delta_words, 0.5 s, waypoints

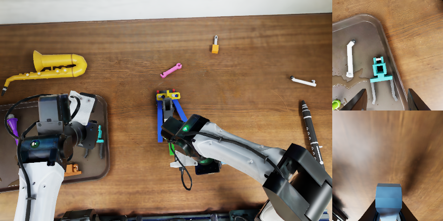R 140 816 153, 39 92 -1, -7 4 100, 17. L -212 717 230, 9 88 48, 98 1 -20, 39. Camera 890, 0 93 36, 100 0 0

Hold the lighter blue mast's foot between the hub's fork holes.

R left 96 up 34 away 50 tipnear 5 cw 38 tipleft 13 close 16 L right 0 open 1
